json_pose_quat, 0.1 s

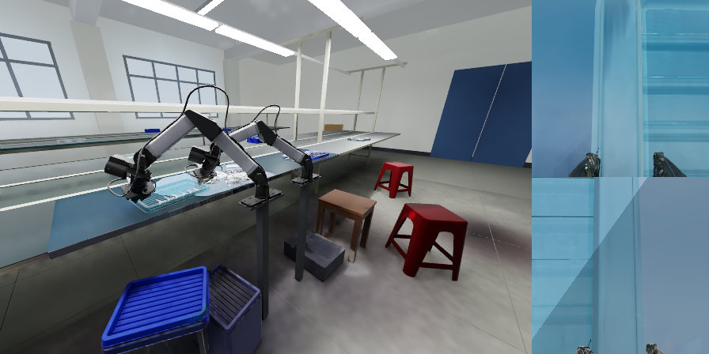R 339 298 32, 64 5 -77, 11 -99 2, 21. L 349 584 27, 63 5 -77, 11 -99 2, 22. Camera -543 710 371, 66 -68 -32, -71 -70 0
{"right": {"position": [0.339, 0.298, 0.032], "rotation": [0.009, -0.939, -0.053, -0.339], "gripper": 0.021}, "left": {"position": [0.349, 0.584, 0.027], "rotation": [0.010, -0.940, -0.053, -0.337], "gripper": 0.022}}

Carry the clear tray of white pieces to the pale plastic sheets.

{"right": {"position": [0.338, 0.300, 0.041], "rotation": [0.014, -0.942, -0.055, -0.332], "gripper": 0.050}, "left": {"position": [0.351, 0.587, 0.030], "rotation": [0.016, -0.941, -0.055, -0.334], "gripper": 0.050}}
